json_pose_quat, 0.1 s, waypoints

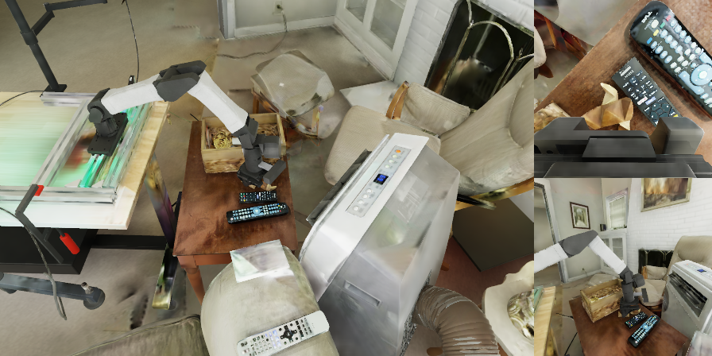R 459 -36 21, 12 -1 -99, -57 -82 -6, 42. Camera 543 -869 943, -1 67 -74, 100 2 0
{"arm": {"position": [0.459, -0.036, 0.021], "rotation": [0.012, -0.952, 0.301, -0.058], "gripper": 0.042}}

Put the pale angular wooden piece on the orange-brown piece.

{"arm": {"position": [0.459, -0.034, 0.021], "rotation": [0.012, -0.953, 0.298, -0.055], "gripper": 0.012}}
